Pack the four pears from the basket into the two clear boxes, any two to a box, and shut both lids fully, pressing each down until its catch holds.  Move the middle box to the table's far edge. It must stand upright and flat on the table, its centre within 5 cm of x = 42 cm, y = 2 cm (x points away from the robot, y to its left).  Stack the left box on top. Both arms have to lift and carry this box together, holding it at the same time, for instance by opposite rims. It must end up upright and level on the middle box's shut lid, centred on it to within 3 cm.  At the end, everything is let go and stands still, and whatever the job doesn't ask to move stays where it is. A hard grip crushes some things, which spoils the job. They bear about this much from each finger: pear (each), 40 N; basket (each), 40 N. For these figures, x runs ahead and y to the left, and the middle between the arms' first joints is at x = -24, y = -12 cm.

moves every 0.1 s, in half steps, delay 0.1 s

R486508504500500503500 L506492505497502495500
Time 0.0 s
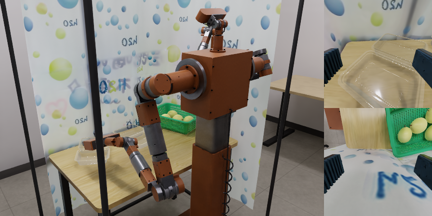C520 R577608677499600498435501576088e542593643 L407665579439534572577503564088e498661467

R474516509 L514480512494504492500
R485510506e506516500 L508480512e476502503
R467520511502500507500 L514474517494506492500
R471518512503502505500e504520493 L512480513494506492500e460504513
R493504499e511520512 L502484507e489500504
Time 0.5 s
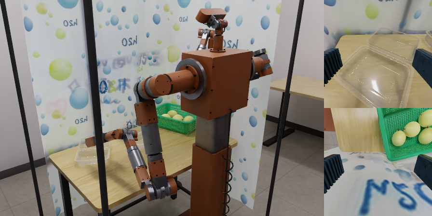C520 R570612679495600499434497575088e542596640 L410663582445544571579500562088e491662469

R473520514502502504500 L514482512492506494500
R471518512e500514487 L515482513492506494500e462504523
R493504499e509516511 L501482508e489502509
Re514516520 Le497500500
Re514516520 Le497500500
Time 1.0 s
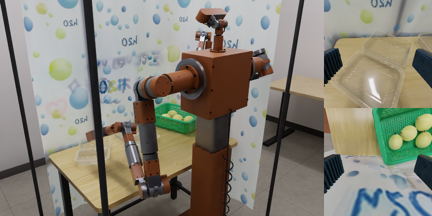C520 R566615680493600499434496575088e543601640 L412659584448547571581499559088e485663473

R461524515502500507500 L519472518490506487500
R461524515502500507500e495508475 L520472520490506487500e443504546
R488504498e511518509 L500476513e481500513
Re516518521 Le500500497
R463524516503502505500 L520474517490506487500
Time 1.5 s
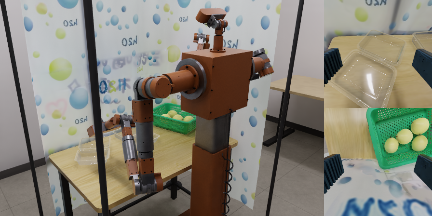C520 R561619682490600500434494574088e544605639 L415656586453553570582496557088e477663480

R463526513502502507500e500516479 L520474517490506487500e443498554
R490508494e511520509 L498472514e480498514
R461524515502500504500 L519474518489506488500
R463524516e503516487 L519474518490506487500e446490564
R491508495e512520510 L498474514e482496519
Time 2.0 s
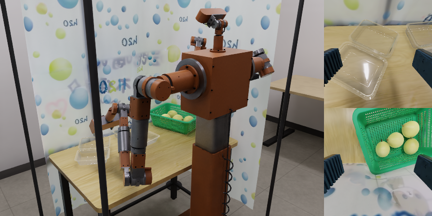C520 R551624686485599502434488574088e545608635 L420652589464565567584491554088e466662492

R464526514502500507500 L520472517490508487500
R464524514502500507500e506518492 L519472518490508487500e450480568
R455530509499498507500 L511454527495506490500
R466524513e511522499 L517478514492504491500e466480555
R455530509500500506500 L516462524493506489500
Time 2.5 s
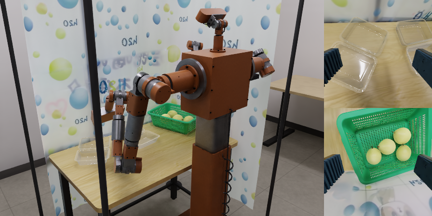C520 R542631689479598503434483573088e546613632 L424645593475573563585486551088e455657508

R445538522502500507500 L525468524487508481500
R450534513499498507500 L516458527493508486500
R471520509e521530512 L513474516494506492500
R487512502e526536522 L504482511497502495500
R500508503 L500492506
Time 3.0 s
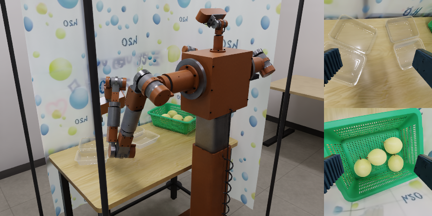C520 R530638693472596504435478573088e548617630 L429638598488581557586480547088e447649524

L499496502
hold
hold
hold
hold
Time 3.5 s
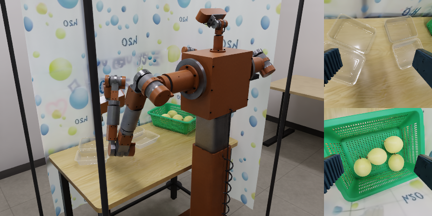C520 R530638693473596504435479573088e549619631 L429638598489581557586479547088e447648526

hold
hold
R496514517501498498500
R491528532504496495500
R487550552505494491500
R482568571508492488500e539532546
